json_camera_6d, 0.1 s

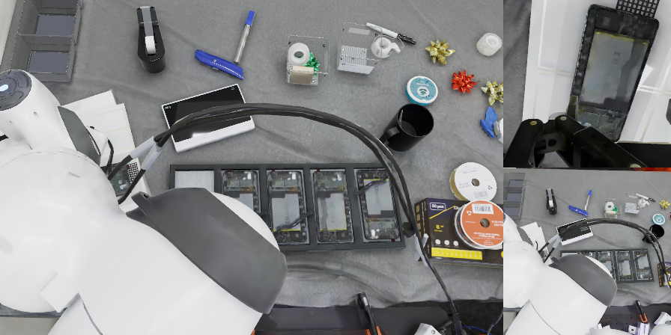R -343 12 871, -7 34 94, -45 -85 27, 87. Camera 899, 7 -35 -93
{"arm": {"position": [-0.343, 0.012, 0.871], "rotation": [-0.888, 0.408, -0.209, -0.454, -0.848, 0.274], "gripper": 0.087}}

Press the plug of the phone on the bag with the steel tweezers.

{"arm": {"position": [-0.296, 0.007, 0.850], "rotation": [-0.803, 0.542, -0.247, -0.593, -0.766, 0.248], "gripper": 0.047}}
